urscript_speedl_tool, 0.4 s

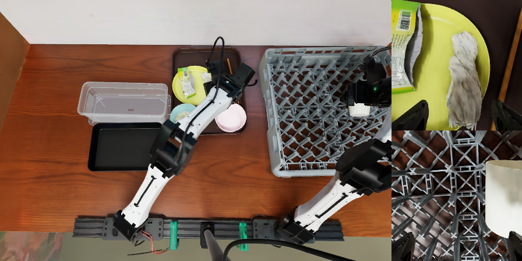R 507 707 357, -3 97 25, 100 4 -4, 74. L 64 821 476, -25 74 62, 94 2 35, 51. Camera 903, -1 94 34, 100 1 0

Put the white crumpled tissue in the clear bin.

speedl(in_tool([-0.015, -0.120, 0.004, 0.06, 0.06, 0.01]), a=5) # right
rq_move(61) # right
speedl(in_tool([0.000, 0.000, 0.000, 0.00, 0.00, 0.00]), a=5) # left
rq_move(109) # left
